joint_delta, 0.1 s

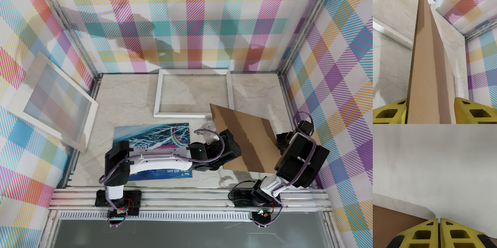R joints -37 89 38 -18 -12 51, 262 -462 14, 40 -6 -91, -91 -9 -40, 0. L joints -79 108 88 -24 -50 -85, 216 -146 216, 83 -31 -46, 9 -74 66, 37. Camera -167 -23 960, 50 3 -86, 0 -100 -3

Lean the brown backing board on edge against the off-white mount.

R514498486456497504500 L492522571511475493463
